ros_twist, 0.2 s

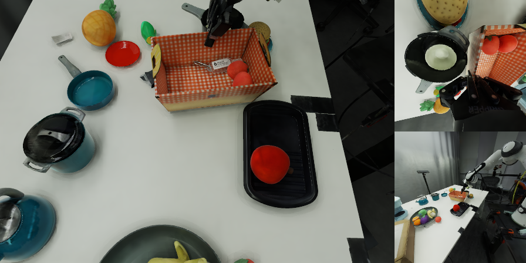R 576 -427 80, 39 12 -91, 28 93 24, 6. Camera 816 0 536, -20 -40 -89, -90 43 1

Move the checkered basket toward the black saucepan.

twist: {linear: {x: 0.000, y: 0.000, z: 0.000}, angular: {x: 0.00, y: 0.00, z: 0.00}}
gripper: {position: 0.000}
